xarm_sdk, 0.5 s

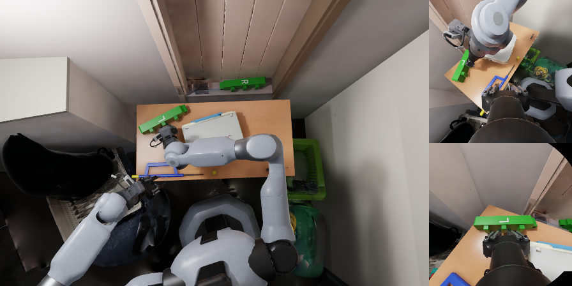R 616 67 36, 63 11 -77, 17 -99 0, 18. L 363 138 138, 16 -48 -86, -94 -33 0, 33. Camera 284 -81 1363, 13 -4 -99, -31 -95 0
right.set_servo_cartesian([616.3, 67.0, 36.4, -180.0, -39.8, 9.8])
right.set_gripper_position(169)
left.set_servo_cartesian([362.9, 138.3, 137.6, 179.7, -30.2, -70.6])
left.set_gripper_position(312)

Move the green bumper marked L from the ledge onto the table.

right.set_servo_cartesian([617.5, 68.1, 36.5, -180.0, -39.8, 10.0])
right.set_gripper_position(0)
left.set_servo_cartesian([362.8, 138.2, 137.5, 179.8, -30.2, -70.7])
left.set_gripper_position(315)
